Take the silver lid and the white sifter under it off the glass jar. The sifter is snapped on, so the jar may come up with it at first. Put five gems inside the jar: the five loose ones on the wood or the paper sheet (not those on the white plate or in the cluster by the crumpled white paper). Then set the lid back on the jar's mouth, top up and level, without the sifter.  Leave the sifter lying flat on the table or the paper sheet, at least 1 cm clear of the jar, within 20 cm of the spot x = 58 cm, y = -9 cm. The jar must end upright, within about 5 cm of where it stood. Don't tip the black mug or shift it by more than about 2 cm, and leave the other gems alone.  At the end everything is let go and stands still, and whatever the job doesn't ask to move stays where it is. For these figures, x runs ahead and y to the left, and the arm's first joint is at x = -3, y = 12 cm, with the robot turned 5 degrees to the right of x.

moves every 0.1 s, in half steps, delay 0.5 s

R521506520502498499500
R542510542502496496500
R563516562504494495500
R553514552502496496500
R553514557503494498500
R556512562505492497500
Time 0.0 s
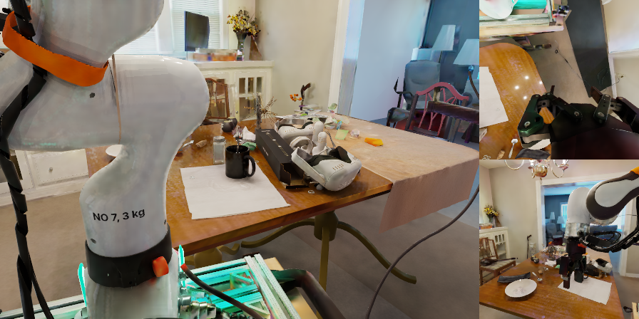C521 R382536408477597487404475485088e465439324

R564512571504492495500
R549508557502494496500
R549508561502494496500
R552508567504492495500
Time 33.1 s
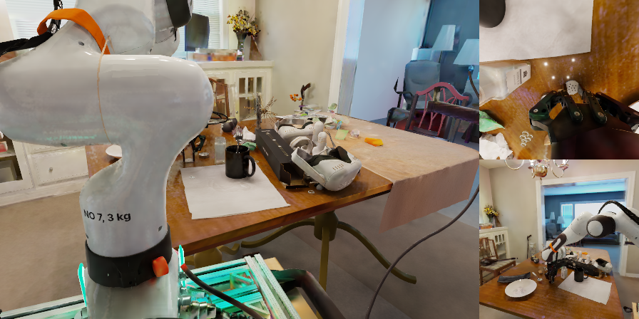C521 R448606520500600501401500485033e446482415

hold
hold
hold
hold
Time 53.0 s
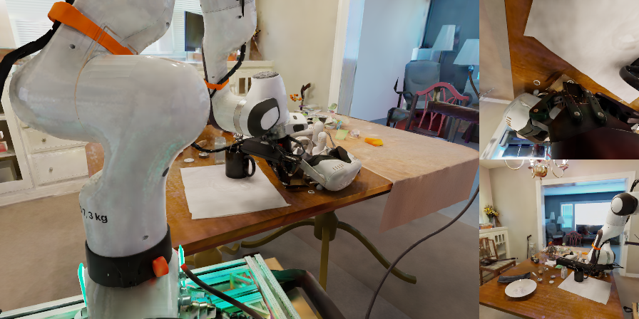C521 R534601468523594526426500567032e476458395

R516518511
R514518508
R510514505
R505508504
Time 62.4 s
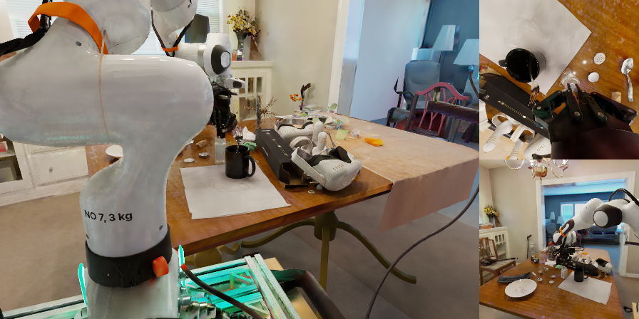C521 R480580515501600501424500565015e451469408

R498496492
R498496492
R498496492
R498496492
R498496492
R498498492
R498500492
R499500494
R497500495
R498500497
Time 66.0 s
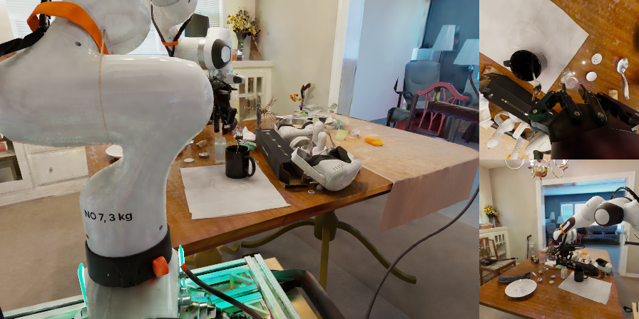C521 R480571514500600501424500565037e452465404

R548516440502504496500
R551518441504504495500
R562520437506502494500
R550512448505500497500
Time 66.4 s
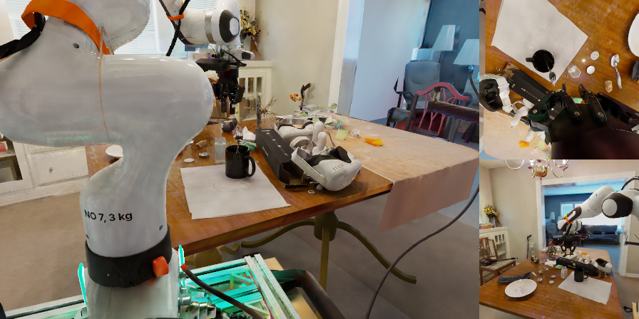C521 R490556508501600502426500567037e454457397

R551510446505500497500
R556508442507500496500
R564512436507502496500
R549508449505500497500
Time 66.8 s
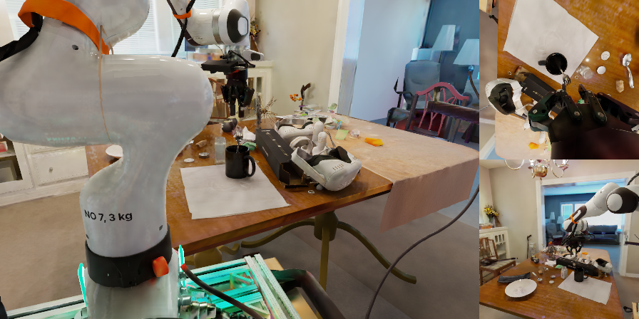C521 R496557500502600501429501570037e456454393

R551510446505500497500
R556508445507500496500
R565512437506500494500
R552508450507500496500
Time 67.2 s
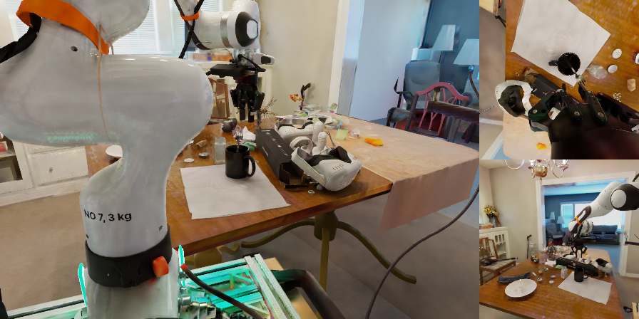C521 R506560491503600502431501572037e458451389

R552508447507500496495
R556508445507500496495
R563508438506500494500
R550506451504500495500
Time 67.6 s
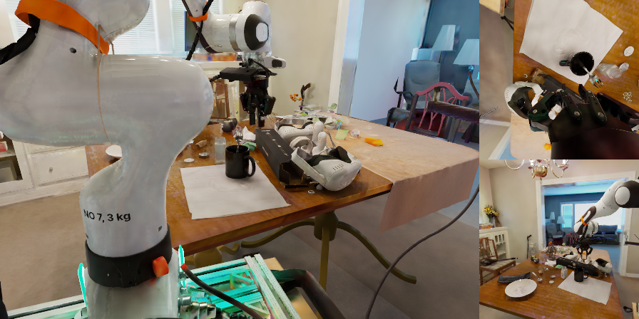C521 R514562483504600502433501574037e461448385

R553506449506500494500
R558506449507500496500
R567508441507500496500
R553506452507500496500
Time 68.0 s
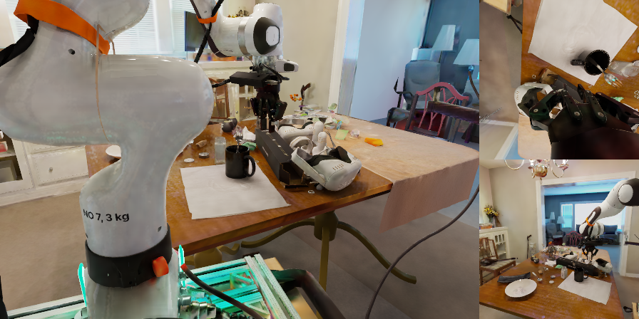C521 R522564475505600503435501576032e463447382

R554510451507500496500
R554514451507502496500
R563518445506502494500
R550514458507500496500
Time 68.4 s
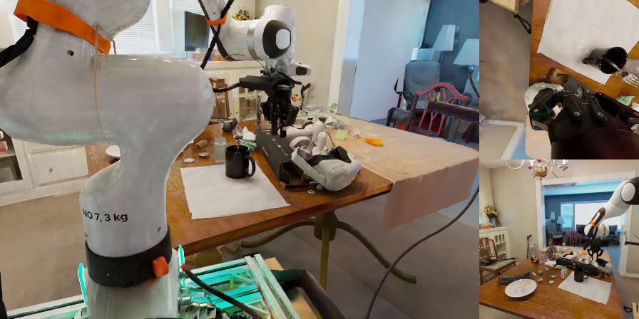C521 R530566467506600504437501578032e465446380

R548528464507500496500
R545544470507500496500
R551562469507502496500
R543554478504500495500
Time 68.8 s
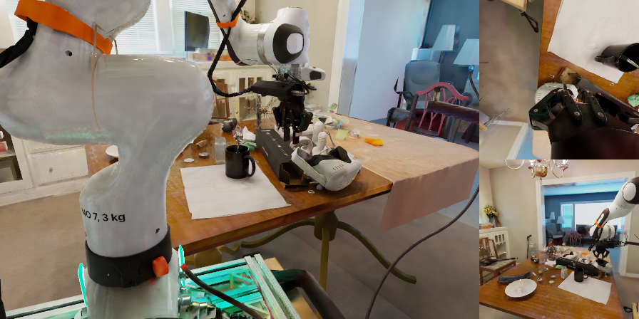C521 R538568459507600504439501579032e467445378

R539568488501498495500
R533580501501498495500
R530590507503498493500
R530578507501498495500
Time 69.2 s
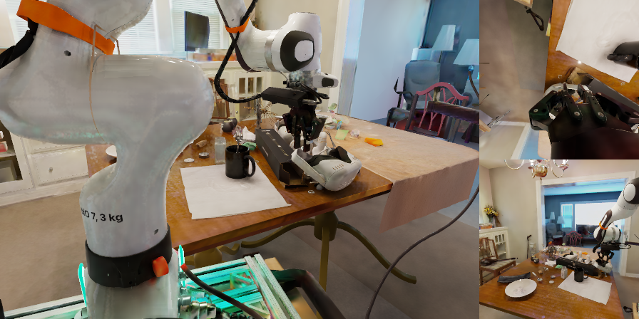C521 R544572453507600506440499580032e469446379

R530572507501498495500
R531560512501496495500
R531550516503496493500
R531544516503498493500
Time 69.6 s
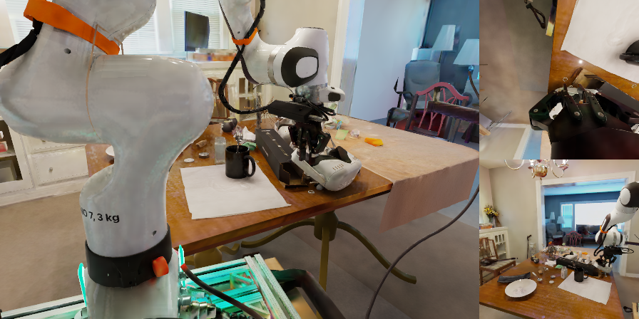C521 R547582451507600507441499581032e471449384

R528538516503498493500
R527534514501498495500
R527530514501498495500
R527528514501498495500
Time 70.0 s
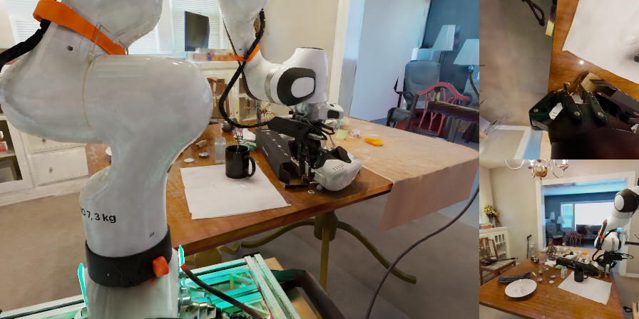C521 R547591450507600506441499581032e473453389

R527528514503498493500
R526528512503498493500
R525522510503496493500
R525516510502496496500
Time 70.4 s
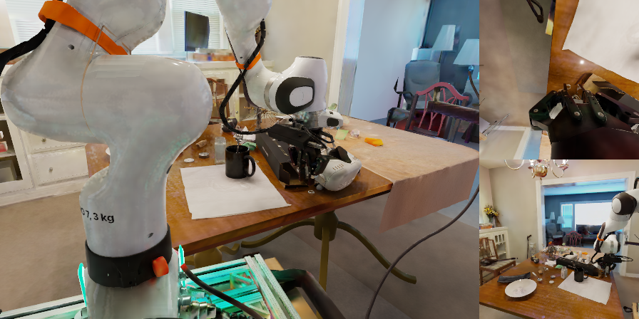C521 R548596450507600506441500581032e474456392

R525510510
R525508510
R524508509
R521508508
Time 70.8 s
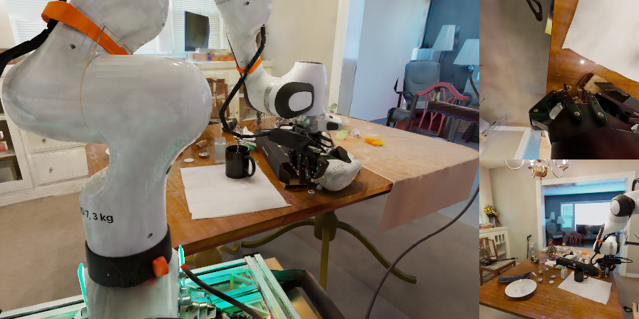C521 R548599451508600506441500581032e475457394

R519508507
R513508506
R508506505
R504502502
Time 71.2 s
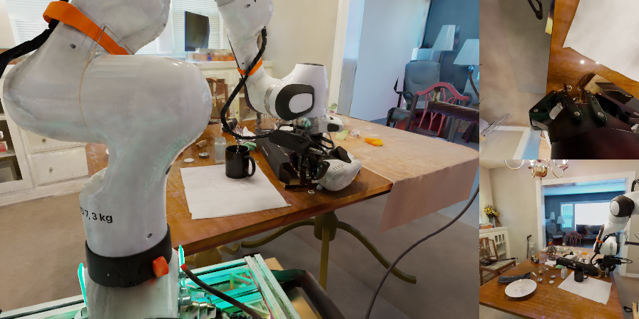C521 R549599451508599507441499580032e476458395

hold
hold
R499496498
R499496498
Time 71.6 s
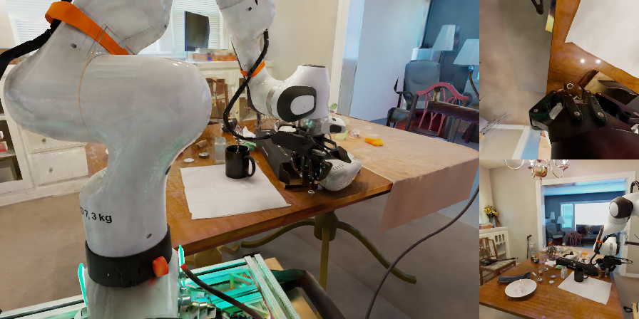C521 R551600452509599507440500580032e477459396

R496496498
R496496498
R496496498
R496496498
R496496498
R496496498
R496496498
R496496498
R496496498
R496498498
R496498498
R495500496
R497500495
R498500497
hold
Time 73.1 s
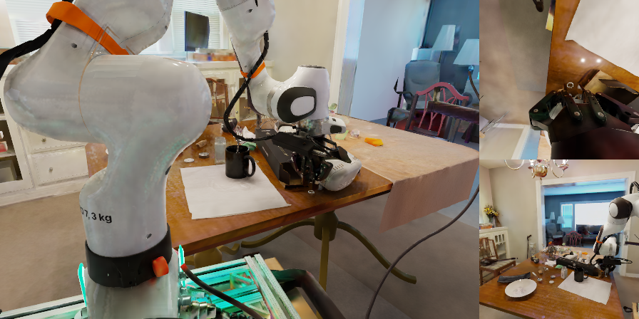C521 R552600453509599508440500580032e477459396

hold
hold
R499504498
R498508497
R499514498
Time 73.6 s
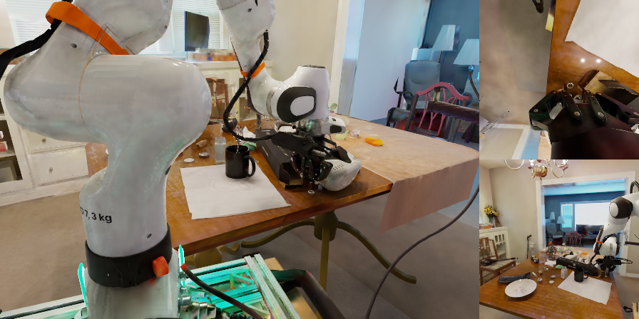C521 R551600452509599507440500580032e477459396

R500520500
R502522503
R505526504
R509528504
R512530504
R514528503
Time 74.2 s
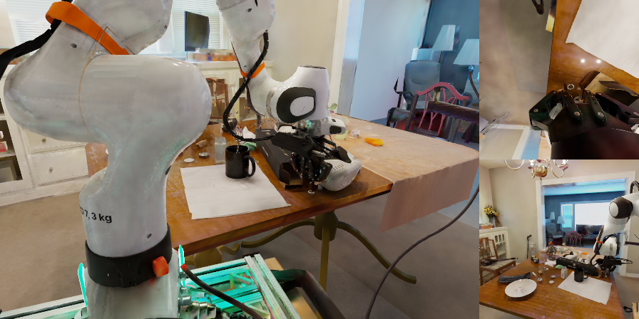C521 R551601451509599507440500580032e477459396

R515524505
R513520506
R514518508
R514518508
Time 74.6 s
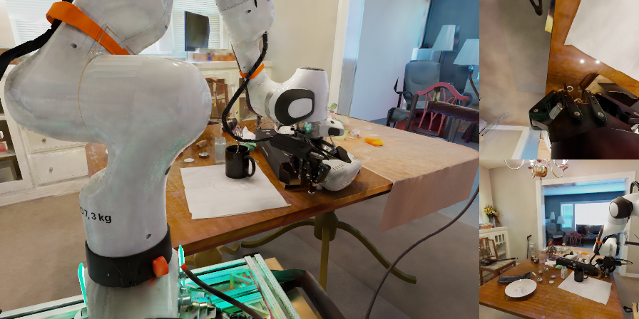C521 R550602451508599508440499580032e477459396

R514518508
R511516507
R511512507
R508508509
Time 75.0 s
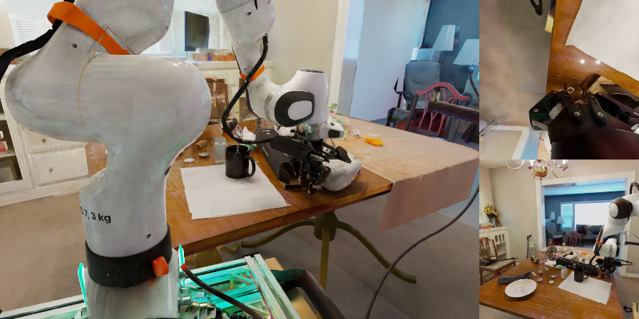C521 R550603451508599507440499580032e477460397

R504502507
R502500503
hold
hold
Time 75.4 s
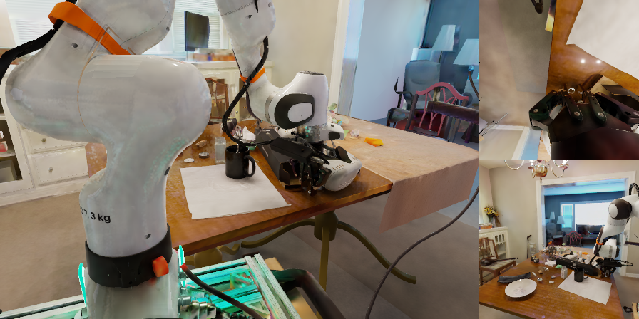C521 R551605451509599507440500580032e478461397

hold
R498500497500500500468
R498500497500500500468
R496500498500500500471
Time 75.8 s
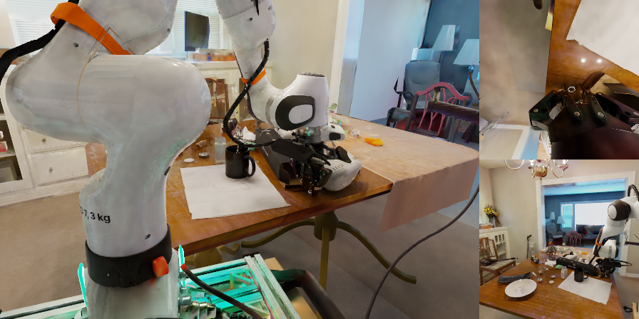C521 R552605452509599507440500580032e478462398

R495502499500500500480
R493502500500500500485
R493502500500500500485
R493502500500500500485
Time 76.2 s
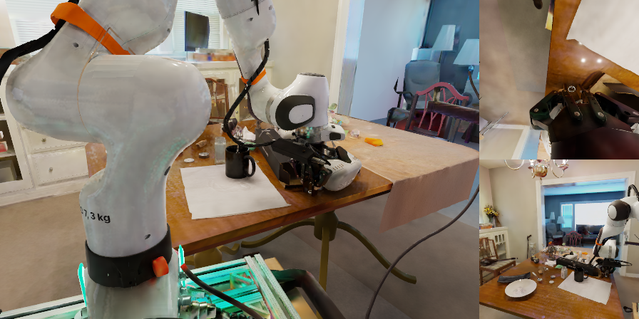C521 R552605452510599508440500580020e478462398

R493502500
R493502500
R493502500
R493502500
R492486498
R489472497
R488456496
R489442493
R486398488
R479358480
R457334491498504504490
R454366490499506505490
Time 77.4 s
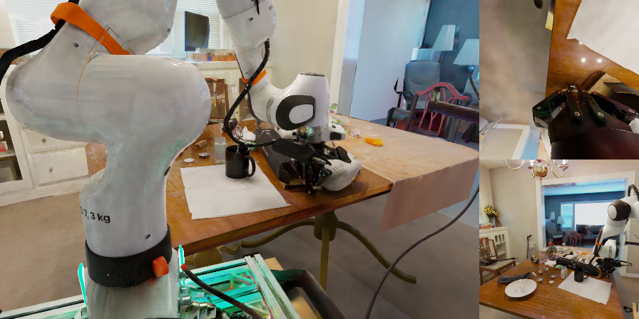C521 R552604453510599508439500580015e478461398

R437372496501506506490
R429404506499506505490
R423422516497506507490
R418434527497508507490
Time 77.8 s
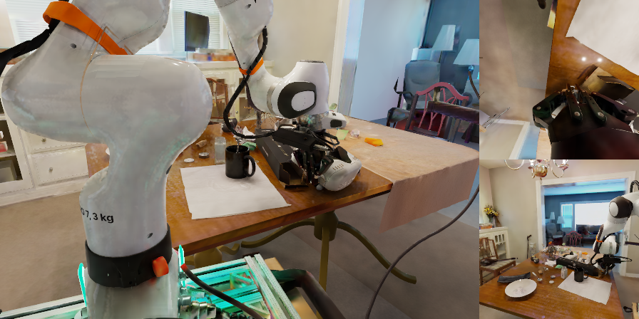C521 R553591454512599507438502578015e474456393

R438452517496508505490
R442460521495508503490
R444466527495508503490
R440464539495508503490
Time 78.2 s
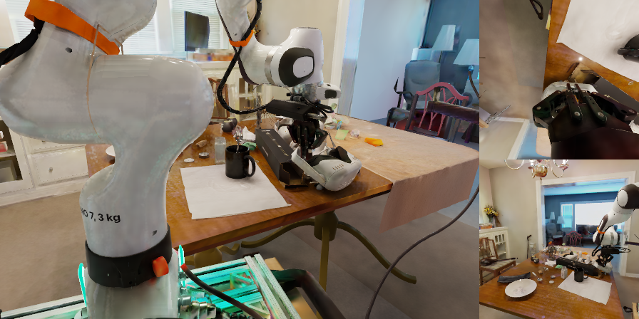C521 R544575458510599508438500579015e469448383

R450468533494506501490
R448466538494506501490
R448466541494506501490
R442466547494508501490
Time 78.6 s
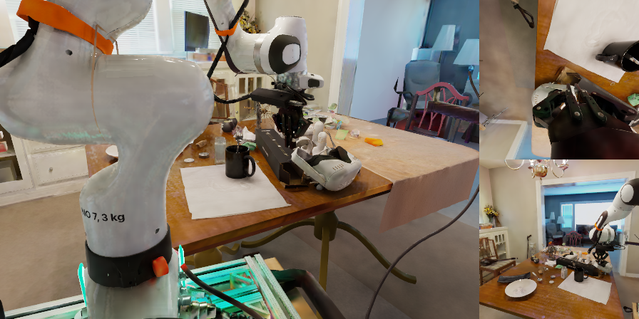C521 R534571464508599508439499579015e466446380

R455472537494508501490
R456474539493508500490
R456474543492508498490
R450474552492508498490
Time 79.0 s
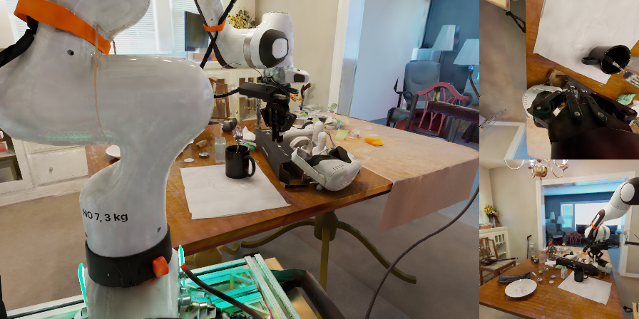C521 R525568472506600507439498579015e464446381

R460478543492506498490
R460480545492506498490
R458480547492508498490
R451476553492508498490
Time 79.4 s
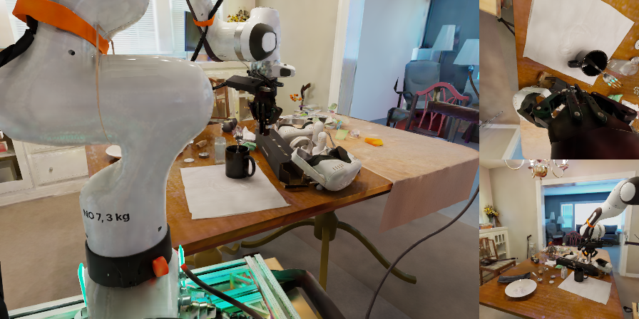C521 R515565479504600507440497580015e462446382

R460480545493508497490
R457478549493508497490
R454478551495510499490
R448476557493510500490
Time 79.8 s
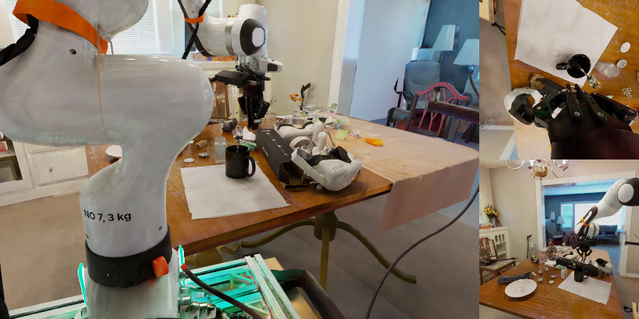C521 R506563486503600506439497579015e459448384

R459478548493510500490
R457484552493510500490
R453490557493510500490
R444492562493510500490
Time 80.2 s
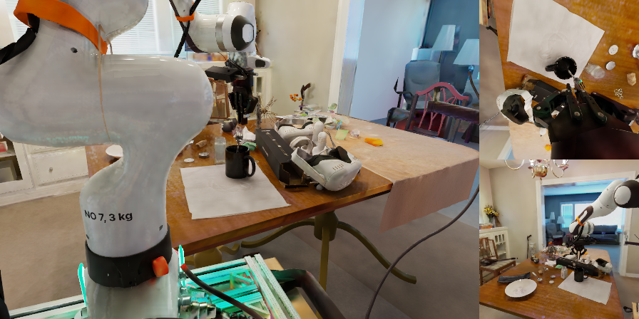C521 R498560494502600505439498579015e457450388

R457494552495508499490
R465518547495508499490
R471542541495508499490
R475558536493510497490
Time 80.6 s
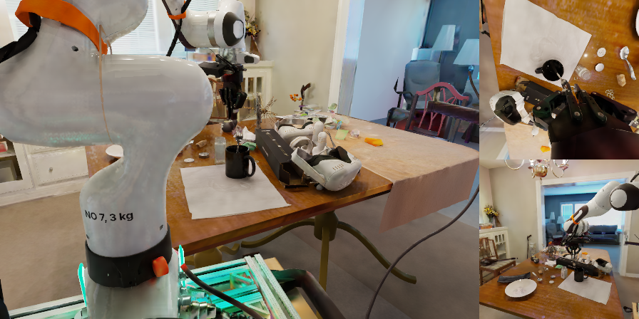C521 R489558501501600504440498580015e455453392

R484550531495510496490
R494548525497508495490
R505542520500508496490
R509536515501508497490
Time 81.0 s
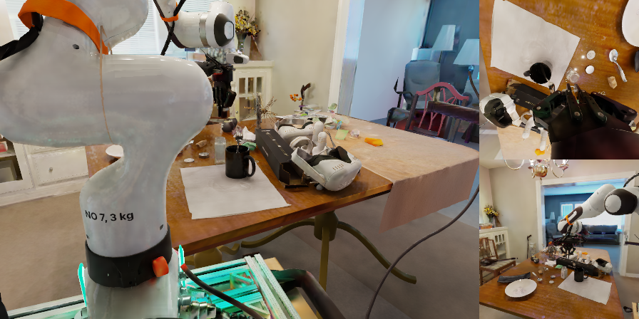C521 R480561509499600503440497580015e452457397

R512530512501508497490
R512524512501508497490
R511518510501506497490
R509514511501506497490
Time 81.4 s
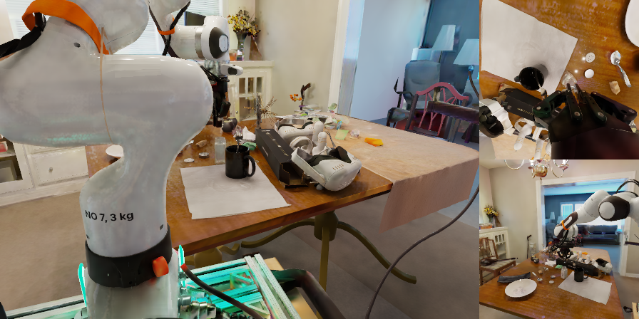C521 R477570511500600500440500580015e451462402

R509512511502506496490
R509510511502506496490
R508512509501506497490
R510508508502506499490
